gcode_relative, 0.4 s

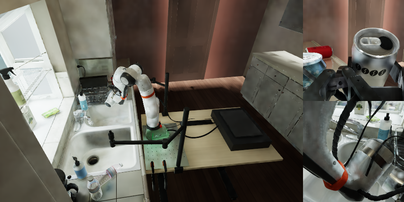R 255 -501 112, -45 -89 9, -89 45 0, 57. Camera 128 1158 1090, -8 -80 -59, -99 10 0

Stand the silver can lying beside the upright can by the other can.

G91 G1 X0.0 Y0.5 Z-0.8 A0.0 B0.0 C0.0 S56.3
